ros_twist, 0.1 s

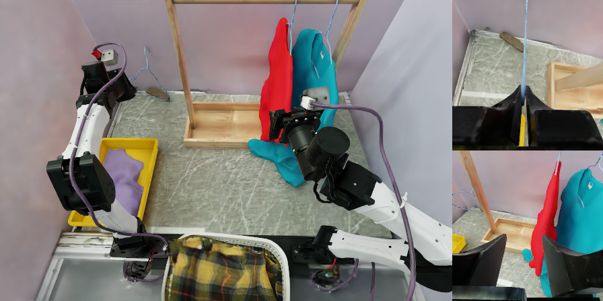R 245 -133 425, 97 23 7, 23 -97 0, 60. L 483 364 282, 91 -3 -41, 7 -97 22, 4. Camera -185 -11 884, 56 4 -83, 3 -100 -2

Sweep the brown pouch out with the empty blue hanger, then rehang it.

right_twist: {linear: {x: 0.000, y: 0.000, z: 0.000}, angular: {x: 0.00, y: 0.00, z: 0.00}}
right_gripper: {position: 0.062}
left_twist: {linear: {x: -0.001, y: -0.003, z: -0.001}, angular: {x: 0.00, y: 0.00, z: -0.03}}
left_gripper: {position: 0.000}
